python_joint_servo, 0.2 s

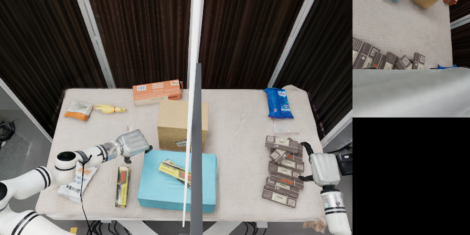R joints 8 -62 5 -91 -86 83 -5, 365 -401 202, 48 51 -71, 83 1 56, 106, tips -24 62 142, -31 155 142, -31 76 88, -43 78 70, -59 76 60. L joints -33 -59 -39 -100 -11 -11 128, 381 182 167, -14 -6 -99, 58 -81 -3, 59, tips 0 83 130, 17 130 150, 19 75 87, 34 77 76, 49 78 63. Camera -33 17 1200, 49 2 -87, 3 -100 -1
right.servo_j([0.136, -1.084, 0.093, -1.589, -1.494, 1.452, -0.089])
right.gripper.move(0.106)
right.move_thumb(-0.024, 0.062, 0.142)
right.move_index(-0.031, 0.155, 0.142)
right.move_middle(-0.031, 0.076, 0.088)
right.move_ring(-0.043, 0.078, 0.070)
right.move_little(-0.059, 0.076, 0.060)
left.servo_j([-0.581, -1.030, -0.683, -1.748, -0.196, -0.190, 2.227])
left.gripper.move(0.059)
left.move_thumb(0.000, 0.083, 0.130)
left.move_index(0.017, 0.130, 0.150)
left.move_middle(0.019, 0.075, 0.087)
left.move_ring(0.034, 0.077, 0.076)
left.move_little(0.049, 0.078, 0.063)

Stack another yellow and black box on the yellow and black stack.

left.servo_j([-0.632, -1.119, -0.740, -1.839, -0.225, 0.113, 2.205])
left.gripper.move(0.066)
left.move_thumb(0.000, 0.083, 0.129)
left.move_index(0.017, 0.129, 0.150)
